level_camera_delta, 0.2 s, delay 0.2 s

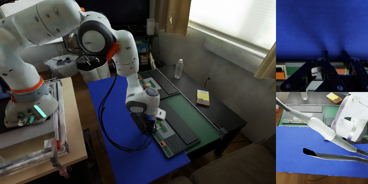R 68 821 550, -1 100 -1, -45 0 89, 34. Camera 856, 0 66 75, 100 0 0

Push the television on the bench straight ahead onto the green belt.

R535498519502501494500
